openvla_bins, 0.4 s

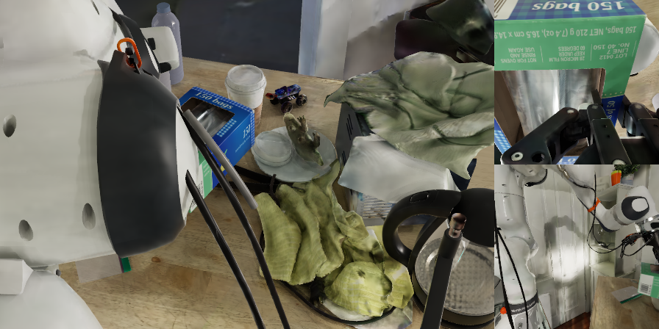R -145 -63 1000, 20 44 87, -84 -39 39, 19. Camera 873, 0 -71 -70

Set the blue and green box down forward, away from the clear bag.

105 106 150 128 128 128 0
